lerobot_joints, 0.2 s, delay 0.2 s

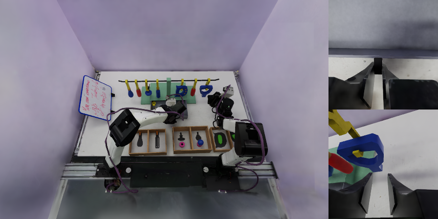R joints -3 88 31 46 -7 19, 428 -293 127, 98 8 -20, 0 -94 -34, 26. L joints -53 118 84 -36 -25 -49, 306 -17 31, 53 1 -85, 1 -100 -1, 12. Camera -165 7 950, 52 1 -86, 0 -100 -1
{"right_j1.pos": -3.3, "right_j2.pos": 88.4, "right_j3.pos": 31.1, "right_j4.pos": 45.7, "right_j5.pos": -7.3, "right_j6.pos": 18.8, "right_grip.pos": 30, "left_j1.pos": -52.9, "left_j2.pos": 117.9, "left_j3.pos": 84.1, "left_j4.pos": -36.4, "left_j5.pos": -24.9, "left_j6.pos": -49.2, "left_grip.pos": 14}

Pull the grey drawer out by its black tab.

{"right_j1.pos": -3.3, "right_j2.pos": 88.4, "right_j3.pos": 31.1, "right_j4.pos": 45.7, "right_j5.pos": -7.3, "right_j6.pos": 18.8, "right_grip.pos": 29, "left_j1.pos": -52.8, "left_j2.pos": 118.3, "left_j3.pos": 85.0, "left_j4.pos": -36.8, "left_j5.pos": -25.1, "left_j6.pos": -48.7, "left_grip.pos": 0}
